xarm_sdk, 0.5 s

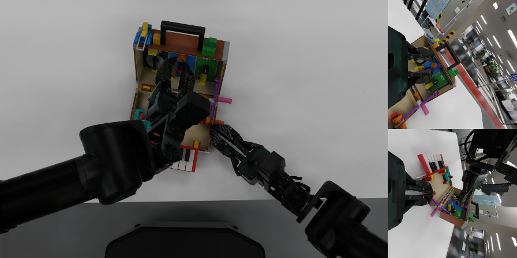R 446 -59 36, 65 69 -32, 73 -69 0, 0. L 581 25 118, 90 -13 -41, -33 -82 -47, 24. Camera 303 -1 843, 17 -1 -98, 2 -100 2
right.set_servo_cartesian([446.0, -58.8, 36.1, 179.1, -71.5, 47.4])
right.set_gripper_position(0)
left.set_servo_cartesian([580.7, 25.4, 117.8, -131.1, -51.6, -63.8])
left.set_gripper_position(211)

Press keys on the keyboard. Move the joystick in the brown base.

right.set_servo_cartesian([428.7, -66.4, 86.9, 176.6, -69.6, 52.2])
left.set_servo_cartesian([542.1, 42.5, 126.4, -136.5, -49.4, -65.2])
left.set_gripper_position(213)
